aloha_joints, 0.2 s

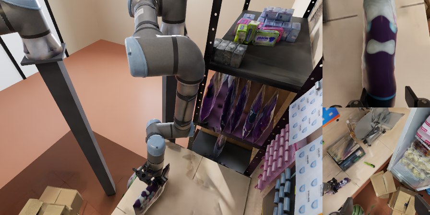R joints -72 -53 -113 -78 83 16, 370 -365 1089, 45 0 -89, 0 -100 -1, 88. L joints -100 -186 -88 7 86 44, 477 70 151, 5 -7 -100, -81 -58 0, 57. Camera 874 -6 1064, -70 20 -69, 27 96 0
[-1.746, -3.249, -1.533, 0.130, 1.510, 0.763, 0.65, -1.264, -0.933, -1.965, -1.365, 1.440, 0.273, 1.00]

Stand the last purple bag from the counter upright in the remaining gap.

[-1.624, -3.330, -1.620, 0.336, 1.449, 0.882, 0.53, -1.264, -0.933, -1.965, -1.365, 1.440, 0.273, 1.00]
